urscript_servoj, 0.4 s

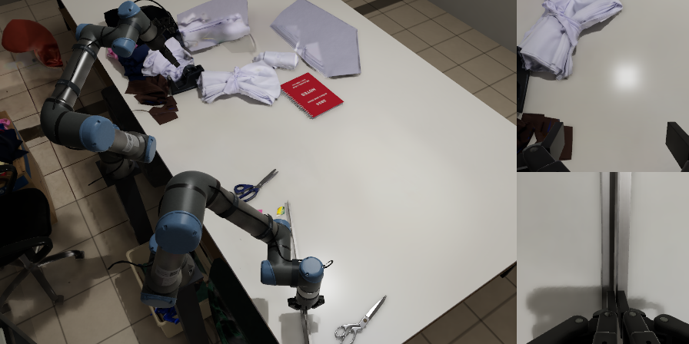R joints -125 -107 -121 -43 89 -99, 325 -696 31, 0 -1 -100, 90 -44 0, 3. L joints -45 -54 -111 -86 71 41, 371 363 418, 46 -2 -89, 0 -100 2, 88. Camera -142 -1137 1566, 33 54 -77, 85 -53 0
servoj([-2.1778, -1.8666, -2.1038, -0.7447, 1.5612, -1.7286]) # right
rq_move(245) # right
servoj([-0.7875, -0.9419, -1.9433, -1.4926, 1.2320, 0.7094]) # left
rq_move(0) # left

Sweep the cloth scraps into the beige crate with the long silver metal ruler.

servoj([-2.2130, -1.7254, -2.2963, -0.6948, 1.5380, -1.7576]) # right
rq_move(255) # right
